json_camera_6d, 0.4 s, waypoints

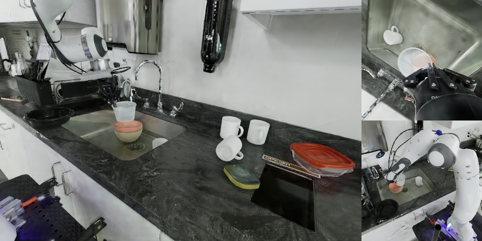R -334 -75 889, 15 92 36, -99 12 11, 5. Camera 493, 8 -93 -36
{"arm": {"position": [-0.334, -0.075, 0.889], "rotation": [-0.061, 0.377, -0.924, -0.987, 0.117, 0.113], "gripper": 0.005}}

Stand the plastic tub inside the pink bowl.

{"arm": {"position": [-0.342, -0.074, 0.968], "rotation": [-0.070, 0.350, -0.934, -0.985, 0.126, 0.121], "gripper": 0.000}}
